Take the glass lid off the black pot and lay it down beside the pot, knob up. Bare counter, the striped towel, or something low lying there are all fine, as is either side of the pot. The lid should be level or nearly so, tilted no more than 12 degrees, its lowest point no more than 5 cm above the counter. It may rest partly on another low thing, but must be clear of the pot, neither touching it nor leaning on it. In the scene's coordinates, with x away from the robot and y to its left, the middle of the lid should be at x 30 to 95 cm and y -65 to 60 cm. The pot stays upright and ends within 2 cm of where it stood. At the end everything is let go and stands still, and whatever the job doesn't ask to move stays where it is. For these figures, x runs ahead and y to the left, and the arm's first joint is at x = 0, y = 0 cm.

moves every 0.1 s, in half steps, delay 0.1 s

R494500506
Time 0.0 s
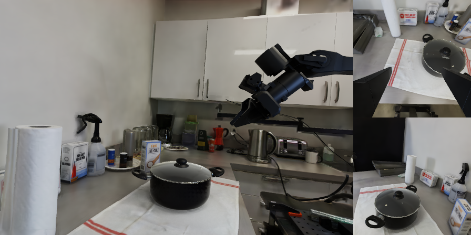C501 R542507366428568515520501598086

R480504520500504497500
R459510541499510493500
R441518563499514490500
R429530584497518489500
R424544600496520487500
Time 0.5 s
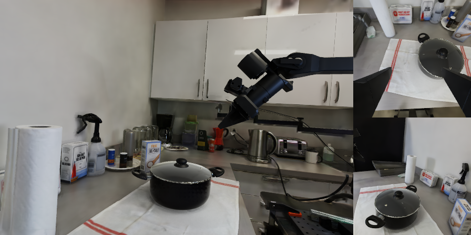C501 R533510375433572518527501596086

R424558611494522486500
R432570618494522486500
R443578618494520486500
R454580612496518487500
R467576596496516490500
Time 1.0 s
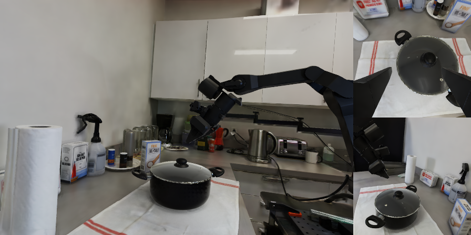C501 R516528403446581525544501590086

R479562572497512492500
R489536545499508496500
R494512517
R499500504
hold
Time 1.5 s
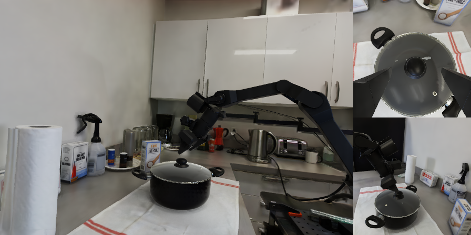C501 R513539416453584527551500586086

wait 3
R497510503
R493522507
R492530509
R493532507
R492530506
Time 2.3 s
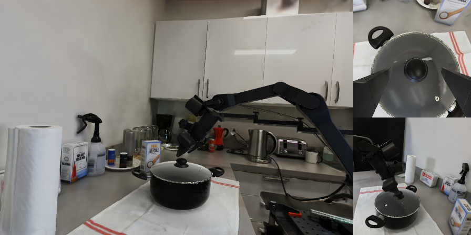C501 R511543417452584528551500586086

R490530507
R490530507
R494522506
R497512503499500499460
R499504501500500500460
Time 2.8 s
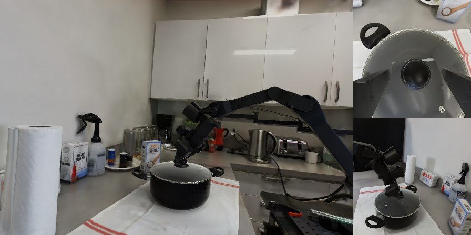C501 R510549419453584528551500586079

R500500500500500500460
R501502499500500500460
R500500500500500500460
R503502500499500499460
R500500500500500500460
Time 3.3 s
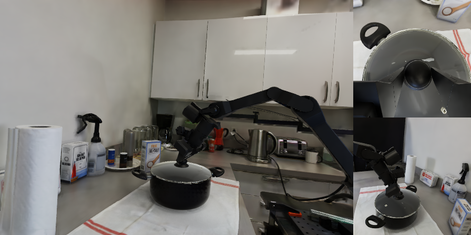C501 R509549418452584527551501586042

R500500500500500500460
R500484500
R500464500
R500440500
R499420501
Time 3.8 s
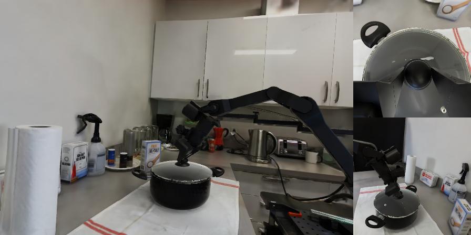C501 R510547418454585526551501586041

R497442503
R497476503
R499496501
R499494499
R497492500
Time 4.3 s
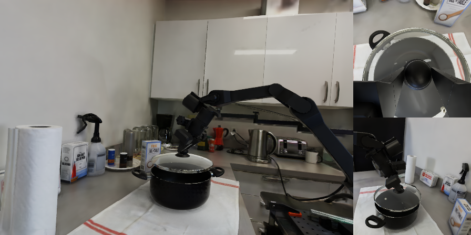C501 R510540419454585526551501586041

R499490501
R499490501
R500496500
hold
hold
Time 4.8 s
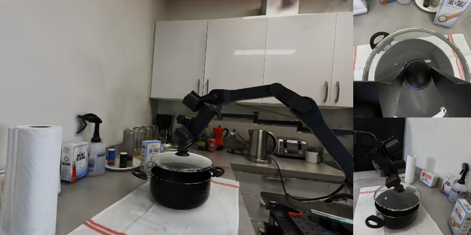C501 R509538419453584527551501586041

hold
R490500482500496500490
R464502434500484500490
R434500368500470500490
R418500310500458500490
R423500279499452501490
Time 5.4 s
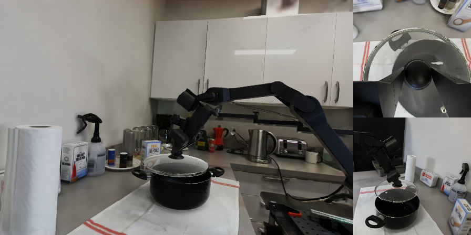C501 R501538401450584521539500592041

R442500269500450500490
R463502281500454500490
R482500319500464500490
R493500387500478500490
R498500456500492500490
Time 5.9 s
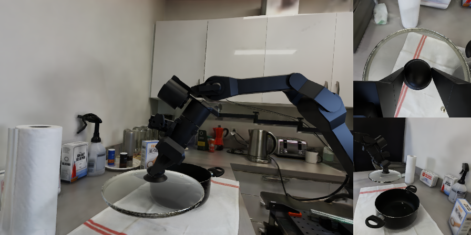C501 R490539350446584500502501600041

R501498496
R501500504
hold
hold
hold
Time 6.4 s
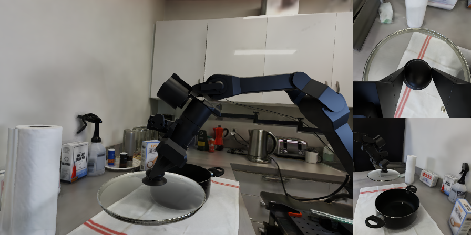C501 R490539348446584500500501600041

hold
R497514500
R492552500
R487594499
R492628500
R503636500
R511614500
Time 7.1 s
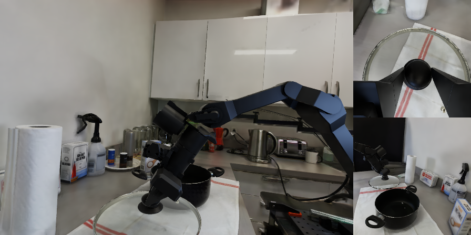C501 R489558348446584500500501600041

R511572500
R506528500
R501506499
hold
hold
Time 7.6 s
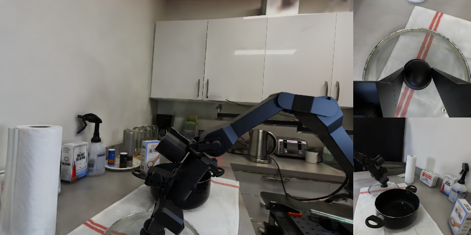C501 R491570348446584500500501600041

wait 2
R499510501
R500524503
R501530499
R501522499500500500529
R500508500500500500529
R504508499500500497528
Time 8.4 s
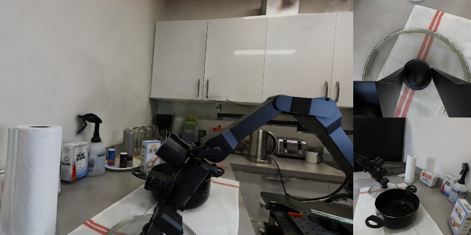C501 R491573348445583500500500600052

R504508499500500497508
R504508499
R503508500
R504508499
R501506501
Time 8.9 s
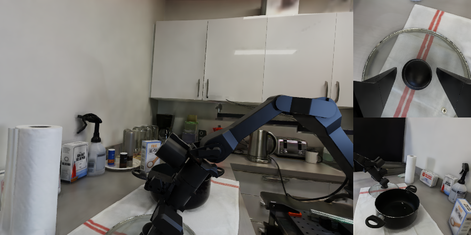C501 R491573348445584500500500600069

hold
R504470499500500500518
R508440500500500500518
R523410500500500500507
R537400500
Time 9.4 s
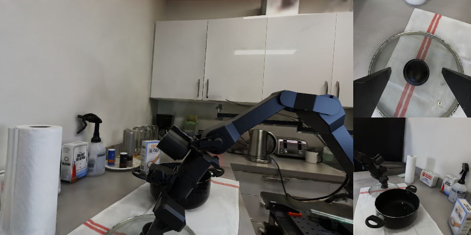C501 R492566348446584500500500600087

R527436501
R510480501
hold
hold
hold
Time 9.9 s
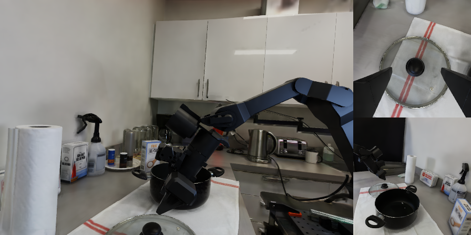C501 R496556348446584500500500600085

hold
hold
hold
hold
hold
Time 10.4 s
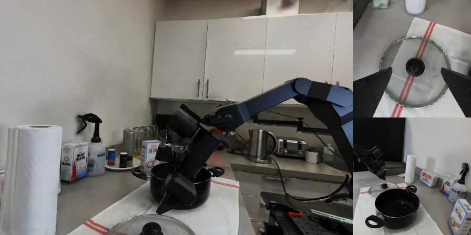C501 R496556348446584500500500600085

hold
hold
hold
hold
hold
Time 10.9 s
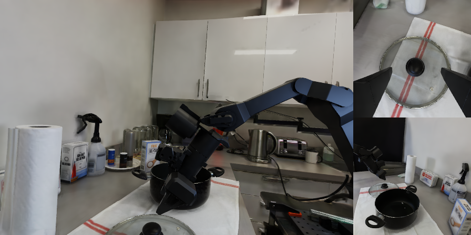C501 R496556348446584500500500600085

done
